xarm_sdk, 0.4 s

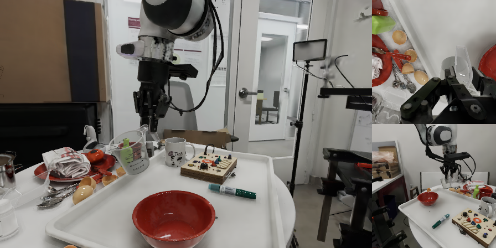R 640 49 200, 8 8 -99, -94 35 -5, 27. Camera 344 485 306, 39 -90 -18, -92 -40 2
arm.set_servo_cartesian([639.8, 49.4, 199.6, -177.2, 5.7, -110.2])
arm.set_gripper_position(276)

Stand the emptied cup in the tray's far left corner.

arm.set_servo_cartesian([645.6, 95.1, 160.3, -178.6, 19.6, -103.7])
arm.set_gripper_position(4)
